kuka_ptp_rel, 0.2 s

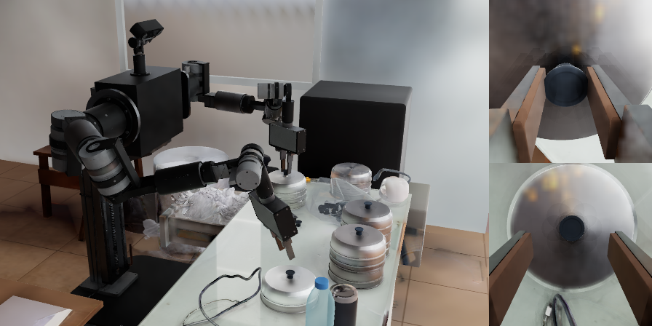R joints -7 49 27 -55 84 88 -33, 692 -509 148, 24 24 -94, 71 -71 -1, 44. L joints 1 98 142 67 108 124 -132, 521 100 132, 0 0 -100, 88 -48 0, 23. Camera 1021 -1742 852, -32 88 -34, 94 34 0

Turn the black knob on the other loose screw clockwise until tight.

R: GRIP(44.0)
L: PTP_REL {A1 0.14, A2 -0.01, A3 0.10, A4 0.02, A5 0.08, A6 -0.13, A7 0.03}
L: GRIP(0.0)
